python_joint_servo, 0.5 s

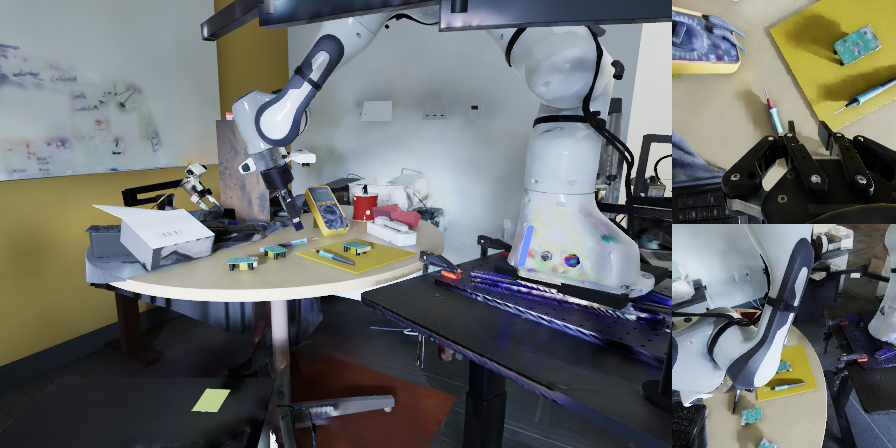R joints 14 42 9 -98 -28 123 -27, 585 172 69, -9 -35 -93, -91 40 -7, 36. Camera -335 761 304, 77 -60 -21, -62 -79 -1
arm.servo_j([0.243, 0.731, 0.162, -1.719, -0.484, 2.154, -0.465])
arm.gripper.move(0.036)

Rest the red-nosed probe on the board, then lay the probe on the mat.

arm.servo_j([0.250, 0.863, 0.174, -1.532, -0.564, 2.090, -0.715])
